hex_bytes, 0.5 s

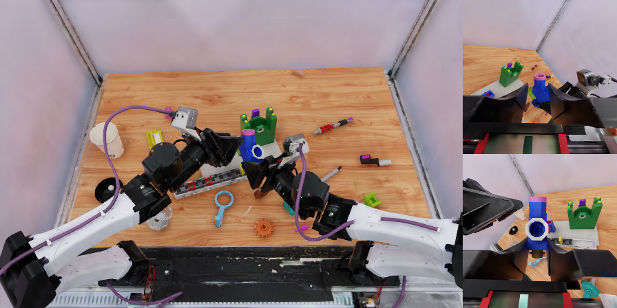R 24 723 404, -57 7 82, 75 43 49, 34. L -26 653 437, 66 0 76, 65 -50 -57, 45. Camera 955, -3 86 51, 100 4 0

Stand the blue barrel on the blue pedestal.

80880E7FD802804803FFF7FF7FB8068027FC801791
